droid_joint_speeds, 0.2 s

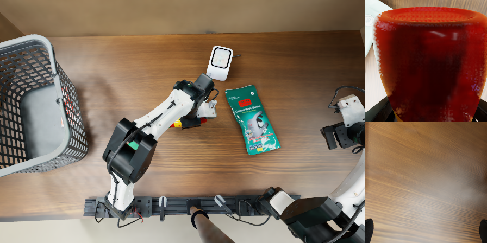R joints -49 76 72 -61 -15 -67, 235 -453 234, 47 -14 -87, 29 -90 31, 103. L joints -37 118 89 -60 -2 43, 316 14 76, 4 -1 -100, -99 -16 -4, 55. Camera 37 37 912, 31 0 -95, -1 -100 0

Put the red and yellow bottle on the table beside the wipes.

[0.00, 0.00, 0.00, 0.00, 0.00, 0.00, 0.00, 0.00, 0.03, -0.09, 0.14, 0.01, -0.02, 0.53]
